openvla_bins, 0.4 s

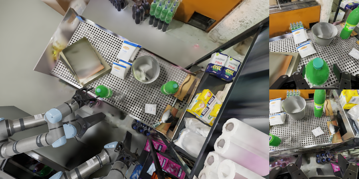R -22 342 872, 30 -33 90, 82 57 -6, 87. L -271 20 973, 53 -41 74, 66 75 -7, 71. Camera 1333, -1 -8 -100

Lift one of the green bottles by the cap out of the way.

128 128 128 128 128 128 254 135 122 139 128 129 128 160
